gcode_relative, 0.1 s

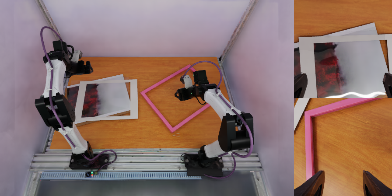R 351 -192 140, 41 44 -80, 45 -86 -25, 45. L 445 354 227, 46 -21 -87, -2 -97 22, 92. Camera -163 4 967, 51 -1 -86, 0 -100 1

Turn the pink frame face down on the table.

T1 G91 G1 X-2.7 Y8.2 Z-3.4 A-0.3 B-0.8 C0.5 S44.2
